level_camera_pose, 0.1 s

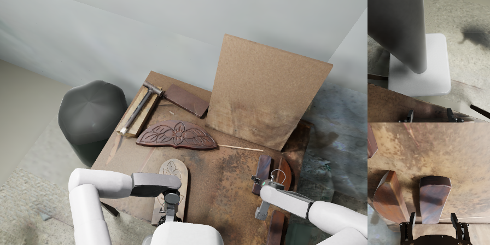R 401 1232 376, 16 87 48, -95 0 31, 70. L -28 1268 170, -3 92 -38, -100 0 9, 70. Camera 1292, 2 88 48, 100 -2 0
R600808344516587548405500531070 L493817292497592462400500509070

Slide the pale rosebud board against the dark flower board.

R600808344516586548405500531070 L494817297497593463400500508070
